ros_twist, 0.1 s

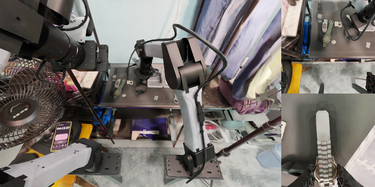R 446 6 32, 20 9 -97, 51 -86 2, 28. L 205 156 336, 62 -3 -79, -1 -100 2, 94. Camera -94 -5 573, 63 3 -78, 3 -100 -2

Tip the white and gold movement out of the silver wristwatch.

right_twist: {linear: {x: -0.078, y: -0.022, z: 0.001}, angular: {x: 0.01, y: -0.02, z: 0.68}}
right_gripper: {position: 0.021}
left_twist: {linear: {x: -0.001, y: -0.003, z: 0.002}, angular: {x: -0.01, y: -0.03, z: -0.01}}
left_gripper: {position: 0.094}
